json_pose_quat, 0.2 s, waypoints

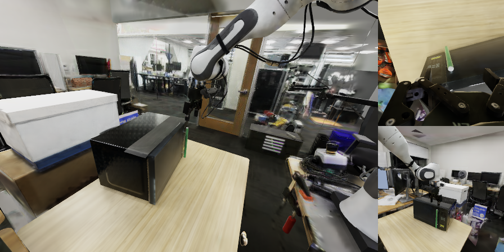R 639 -219 304, 6 -1 -100, 10 100 0, 89. Camera 360 421 561, 38 -84 -40, -89 -44 8
{"arm": {"position": [0.639, -0.219, 0.304], "rotation": [0.029, 0.049, 0.998, -0.003], "gripper": 0.089}}

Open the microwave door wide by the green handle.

{"arm": {"position": [0.648, -0.228, 0.304], "rotation": [0.020, 0.039, 0.999, -0.003]}}
